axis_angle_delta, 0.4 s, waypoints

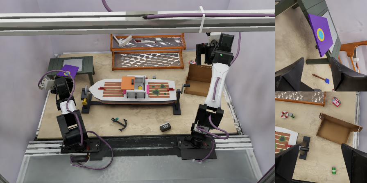R 279 -342 363, 85 12 -52, 15 -99 0, 87. L 326 394 172, 91 33 -25, 38 -40 84, 53. Camera -638 29 1172, 66 -2 -75, -4 -100 0

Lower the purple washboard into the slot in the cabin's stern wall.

right position: -0.1 0.1 0.0; rotation: 0.47 0.29 -0.83 0.3
left position: 1.0 1.3 -0.2; rotation: -0.51 -0.66 0.56 23.7; gripper: 5.3
